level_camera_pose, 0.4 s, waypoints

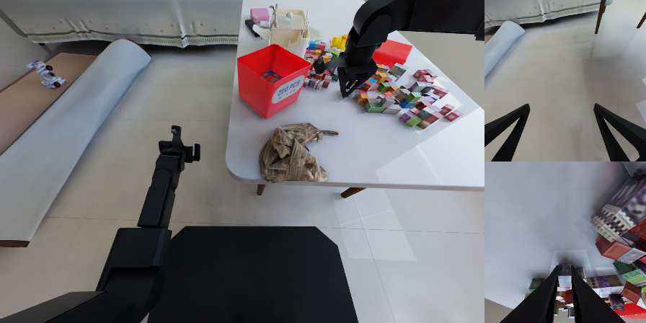R 314 299 426, 20 98 -2, 11 0 99, 19. L -244 514 383, -7 53 85, 99 15 -1, 99. Base. Camera 320, -1 86 51, 100 1 0
R578575356520598498511500599019 L439629346493553585599515499099 B500500500

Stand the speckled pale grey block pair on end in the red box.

R577574356511599498509501600013
